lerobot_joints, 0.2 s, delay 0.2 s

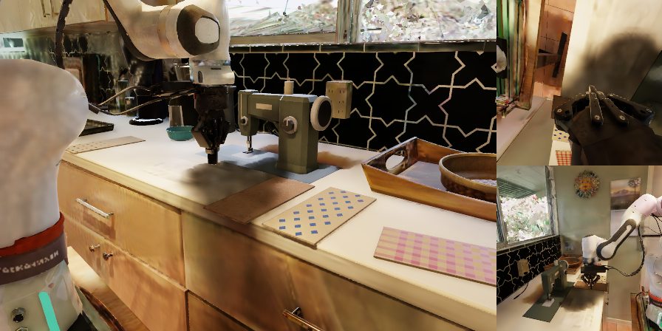R joints 28 -16 -18 -151 -9 135 87, 400 70 68, -3 -2 -100, 94 33 -4, 0. Camera -74 -563 293, 65 70 -29, 73 -68 0
{"j1.pos": 27.6, "j2.pos": -16.5, "j3.pos": -17.7, "j4.pos": -151.1, "j5.pos": -8.9, "j6.pos": 135.2, "j7.pos": 86.8, "grip.pos": 0}

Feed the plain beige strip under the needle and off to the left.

{"j1.pos": 22.1, "j2.pos": -19.6, "j3.pos": -21.6, "j4.pos": -153.5, "j5.pos": -10.3, "j6.pos": 136.7, "j7.pos": 77.0, "grip.pos": 0}
